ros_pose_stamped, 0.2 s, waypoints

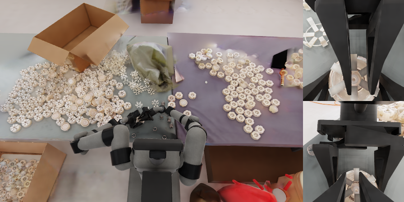R 374 123 41, -41 83 -37, 90 44 0, 18. L 380 124 17, 33 -71 -62, -90 -43 0, 62. Camera -188 19 1233, 52 1 -85, 3 -100 0
right_pose: {position: {x: 0.3736, y: 0.1226, z: 0.0408}, orientation: {x: -0.438, y: -0.703, z: -0.297, w: 0.476}}
right_gripper: {position: 0.0177}
left_pose: {position: {x: 0.3801, y: 0.1237, z: 0.0170}, orientation: {x: 0.760, y: -0.481, z: 0.369, w: 0.235}}
left_gripper: {position: 0.0620}

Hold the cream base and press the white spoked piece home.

right_pose: {position: {x: 0.3778, y: 0.1215, z: 0.0486}, orientation: {x: -0.439, y: -0.703, z: -0.299, w: 0.473}}
right_gripper: {position: 0.0181}
left_pose: {position: {x: 0.3782, y: 0.1255, z: 0.0110}, orientation: {x: 0.761, y: -0.482, z: 0.366, w: 0.233}}
left_gripper: {position: 0.0566}
